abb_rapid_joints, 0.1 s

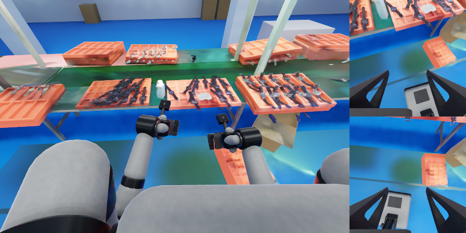R joints 24 12 -10 -141 1 81 1, 449 -143 123, 54 8 -83, 15 -99 0, 89. L joints 15 12 -14 -137 5 76 2, 503 105 172, 64 -17 -75, -25 -97 0, 89. Torso joints 702. Base. Camera 64 58 683, 70 1 -72, 0 -100 -2
T_ROB_R: MoveAbsJ [23.8,11.8,-9.7,-140.6,0.8,80.7,1.2], vmax, fine, tool0;
T_ROB_R: g_MoveTo 89.1;
T_ROB_L: MoveAbsJ [15.0,11.9,-13.8,-137.0,4.6,76.4,2.0], vmax, fine, tool0;
T_ROB_L: g_MoveTo 89.2;
Set_torso [702.4];
Set_base [0.0,0.0,0.0];

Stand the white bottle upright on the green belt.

Set_base [5.5,0.0,0.0];
